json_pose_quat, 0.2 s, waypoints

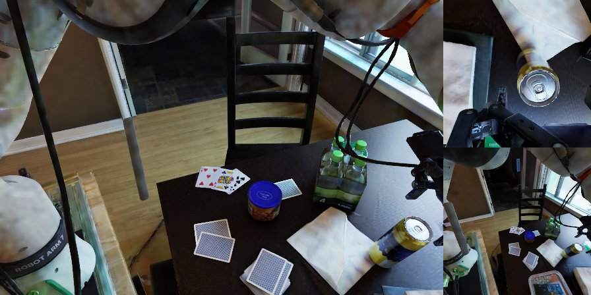R 613 -331 178, -3 17 -99, 45 88 14, 87. Camera 149 -400 623, 38 66 -65, 85 -53 -3
{"arm": {"position": [0.613, -0.331, 0.178], "rotation": [0.036, -0.230, -0.969, -0.078], "gripper": 0.087}}

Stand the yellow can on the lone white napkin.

{"arm": {"position": [0.621, -0.335, 0.171], "rotation": [0.034, -0.225, -0.970, -0.081], "gripper": 0.088}}
